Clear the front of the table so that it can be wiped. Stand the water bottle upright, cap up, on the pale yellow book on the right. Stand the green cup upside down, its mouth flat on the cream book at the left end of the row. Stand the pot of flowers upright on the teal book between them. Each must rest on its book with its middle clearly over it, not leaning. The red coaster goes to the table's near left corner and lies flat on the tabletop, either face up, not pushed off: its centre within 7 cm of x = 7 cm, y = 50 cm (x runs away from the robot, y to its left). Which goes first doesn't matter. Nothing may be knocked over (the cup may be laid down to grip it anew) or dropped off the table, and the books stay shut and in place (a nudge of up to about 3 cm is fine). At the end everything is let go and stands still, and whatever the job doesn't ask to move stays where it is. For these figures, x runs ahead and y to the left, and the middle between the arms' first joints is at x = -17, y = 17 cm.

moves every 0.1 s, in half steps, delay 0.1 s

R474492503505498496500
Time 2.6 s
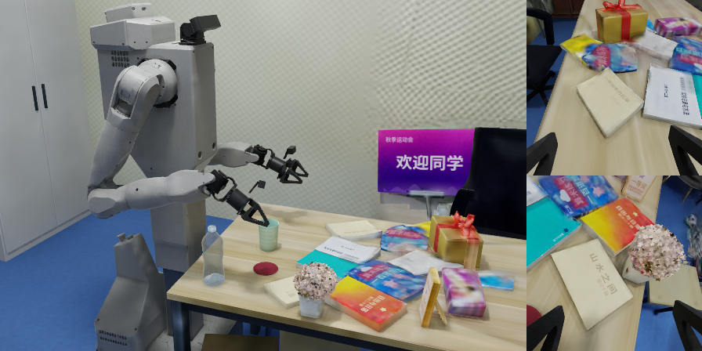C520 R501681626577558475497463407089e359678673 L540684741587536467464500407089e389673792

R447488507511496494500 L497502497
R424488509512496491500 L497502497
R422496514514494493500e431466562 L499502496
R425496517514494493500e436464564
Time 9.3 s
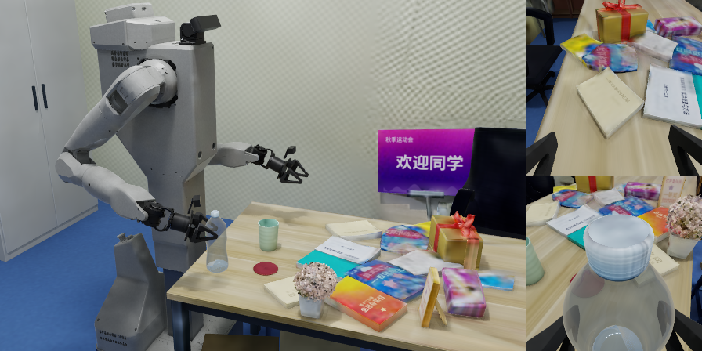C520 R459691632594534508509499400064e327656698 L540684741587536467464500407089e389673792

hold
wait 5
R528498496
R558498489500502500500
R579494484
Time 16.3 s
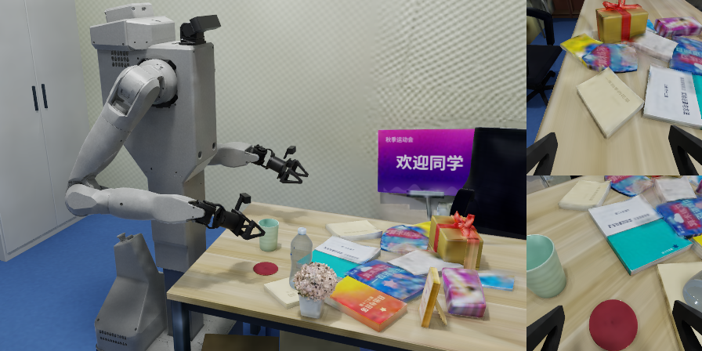C520 R492697653579547540547496412089e345671660 L540684741587536467464500407089e389673792

R470502564495472510500
R475500554496476508500
R487506545496478506500
R496514546496476506500
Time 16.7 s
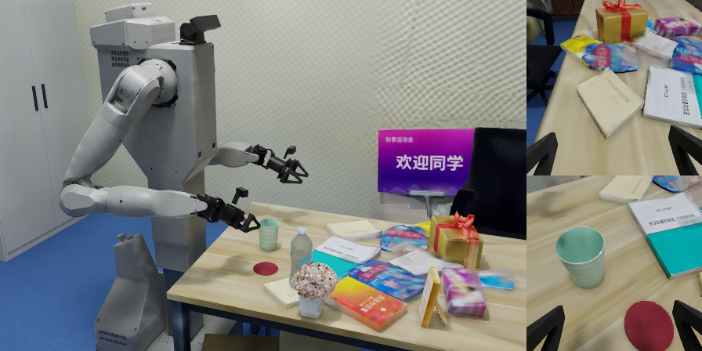C520 R487698665568552551562497421089e343669654 L540684741587536467464500407089e389673792

R500512547496476508500
R508514527496484506500
R511516517497488503500
R510518516497490503500
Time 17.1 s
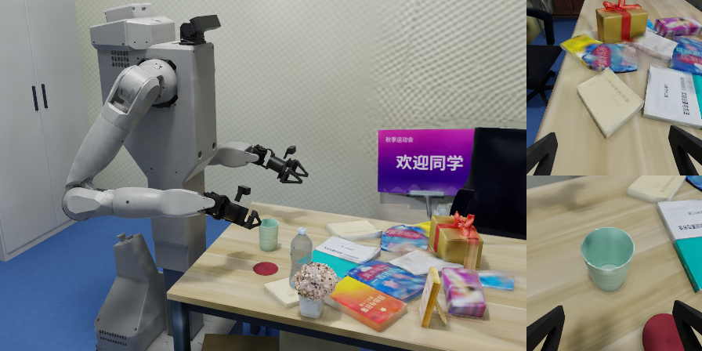C520 R487700674558556559572498431089e347670648 L540684741587536467464500407089e389673792

R510514516497490503500
R507508512499492503500
R507508508499494503500
R505510509499494503500
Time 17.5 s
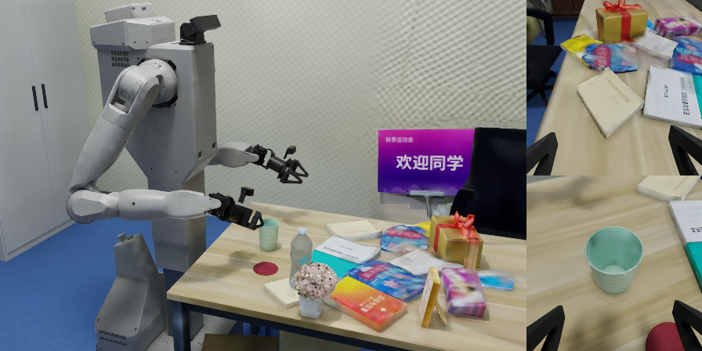C520 R489702677554557562576498436089e351671646 L540684741587536467464500407089e389673792

R506510511499494503500
R505510509498494501500
R503506503
hold
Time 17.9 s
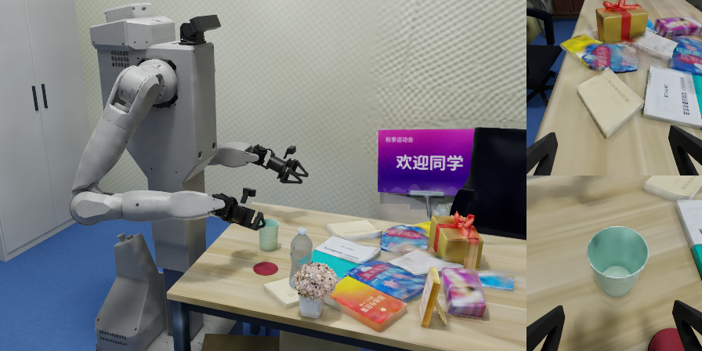C520 R490704679551558563579499438089e353672644 L540684741587536467464500407089e389673792

hold
hold
R514516514
R527528528
R538536539
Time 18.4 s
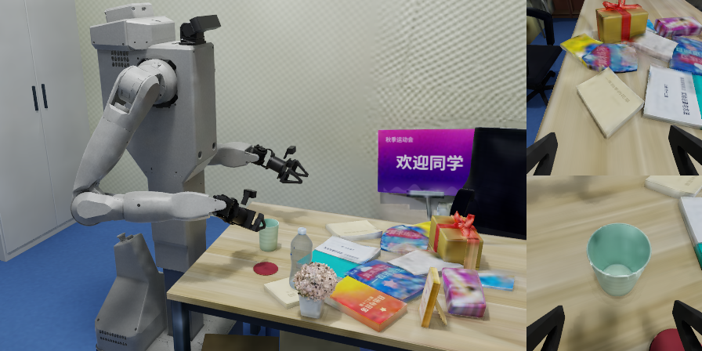C520 R490707680549560563579499439089e355673645 L540684741587536467464500407089e389673792

R543534542
R542534540
R540532539
R532526535
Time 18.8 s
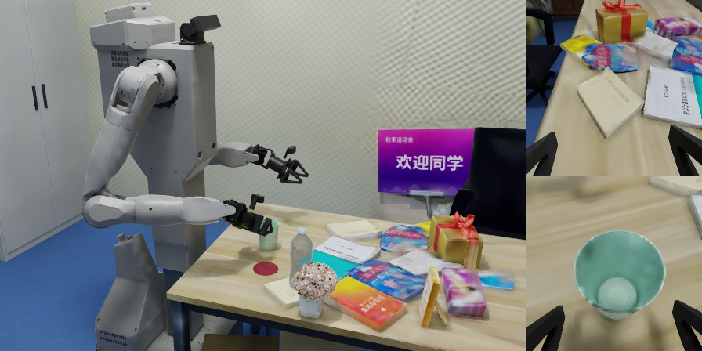C520 R497714688549560563579499439089e362677649 L540684741587536467464500407089e389673792

R528522530
R522518524
R521516522
R514508514502502499495
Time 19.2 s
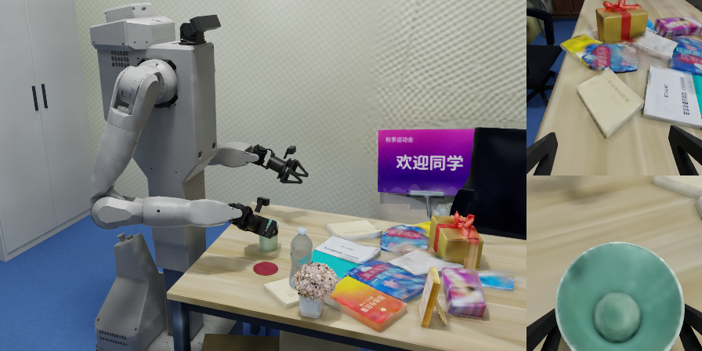C520 R502719693549559563579499439089e367679653 L540684741587536467464500407089e389673792

R507500506502502499495
R501498504502500499492
R501498502500500500492
R501500502500500500492
